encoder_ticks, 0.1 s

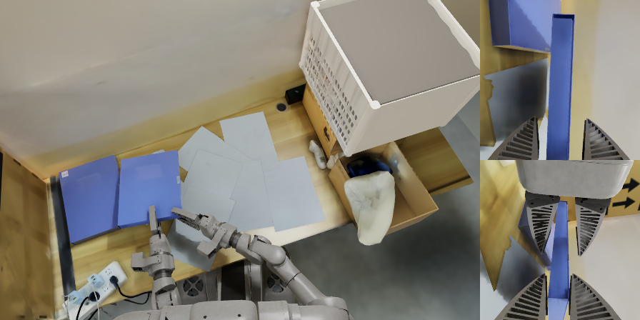R joints -79 -22 -35 -101 -74 24 2, 400 201 135, 47 87 -15, 18 7 98, 31. L joints 124 -2 6 -127 -88 -16 -2, 399 283 134, 94 23 -26, 25 4 97, 61. Camera -8 -46 1428, 43 0 -90, -3 -100 -2
1146,1795,1646,893,1211,2315,2068,31,3460,2026,2120,598,1052,1864,2023,61

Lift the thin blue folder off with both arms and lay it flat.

1146,1795,1646,893,1211,2315,2068,25,3513,2031,2119,567,1045,1866,2002,62
